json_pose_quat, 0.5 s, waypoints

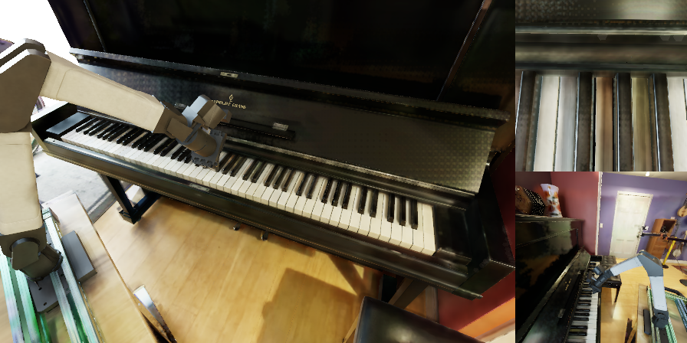R 442 -17 28, 54 23 -81, 41 -91 1, 0. Camera 168 -516 548, 47 54 -70, 73 -69 -4
{"arm": {"position": [0.442, -0.017, 0.028], "rotation": [0.060, -0.931, -0.200, -0.300], "gripper": 0.000}}

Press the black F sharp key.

{"arm": {"position": [0.454, 0.011, 0.006], "rotation": [0.067, -0.937, -0.196, -0.280]}}
